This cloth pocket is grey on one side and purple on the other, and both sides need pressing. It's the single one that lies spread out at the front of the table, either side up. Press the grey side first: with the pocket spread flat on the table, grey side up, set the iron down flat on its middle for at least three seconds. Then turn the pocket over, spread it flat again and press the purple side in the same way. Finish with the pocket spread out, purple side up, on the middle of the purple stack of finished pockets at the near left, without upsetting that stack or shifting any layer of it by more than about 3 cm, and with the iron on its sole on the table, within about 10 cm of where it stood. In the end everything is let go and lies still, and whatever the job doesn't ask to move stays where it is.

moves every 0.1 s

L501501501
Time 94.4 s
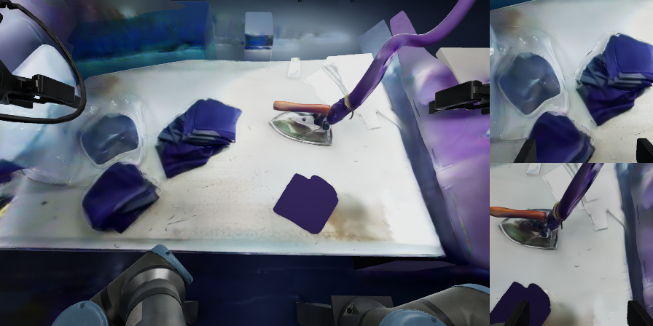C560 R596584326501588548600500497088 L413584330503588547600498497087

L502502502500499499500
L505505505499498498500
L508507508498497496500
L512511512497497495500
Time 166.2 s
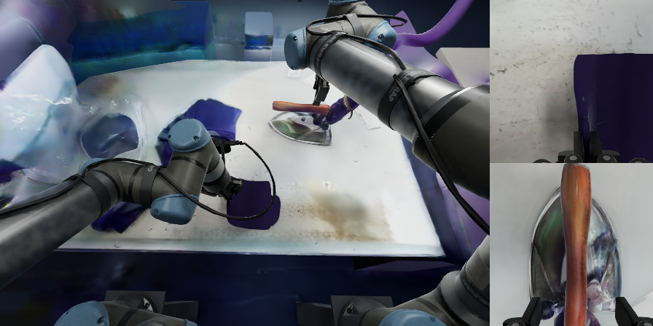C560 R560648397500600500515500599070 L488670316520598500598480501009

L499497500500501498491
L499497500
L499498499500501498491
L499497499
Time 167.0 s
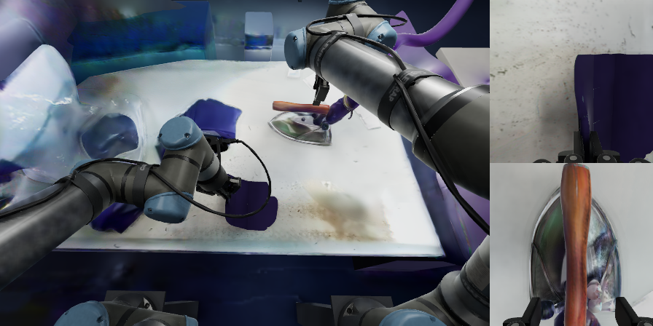C560 R560648397500600500515500599070 L488668316523597500597477499009

L500497499
L500497500500500499491
L499497500500501498491
L499498501
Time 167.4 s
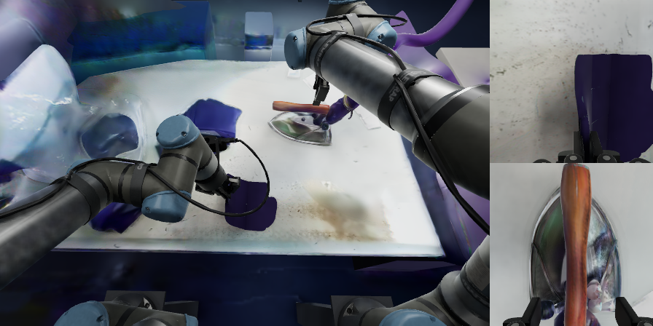C560 R560648397500600500515500599070 L487667316525597499597475498009

hold
hold
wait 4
L496500502
L484500510
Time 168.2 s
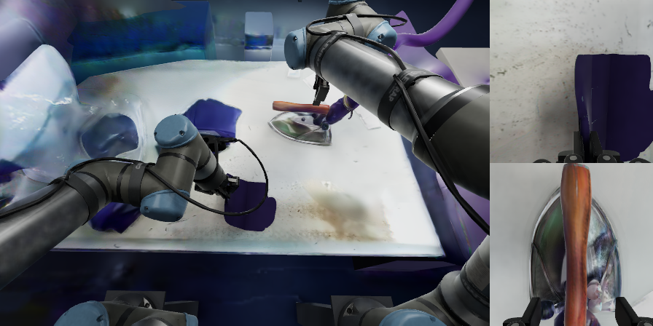C560 R560648397500600500515500599070 L487667316526597499597474498009

L467500520
L448500529
L431500531499500501491
L416500531
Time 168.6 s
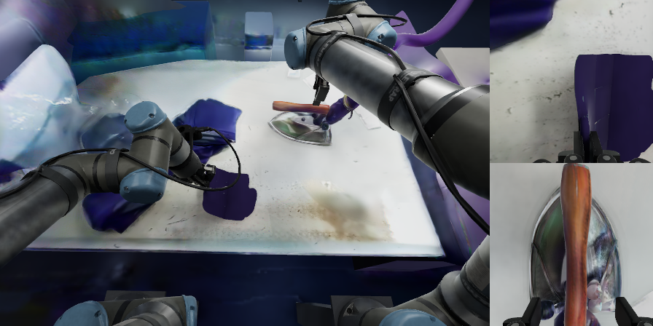C560 R560648397500600500515500599070 L467667326525597498597475498009

L405499526
L397499519499500499491
L394498508499500497491
L395498498499500496491
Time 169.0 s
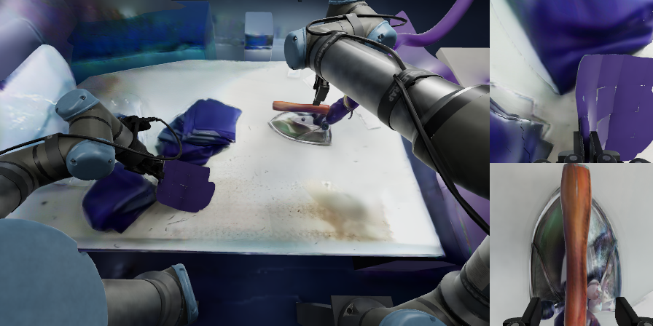C560 R560648397500600500515500599070 L430666332527596497596473498009

L400498488500500496491
L409497482500500496491
L420497477501500496491
L436497477501500496491
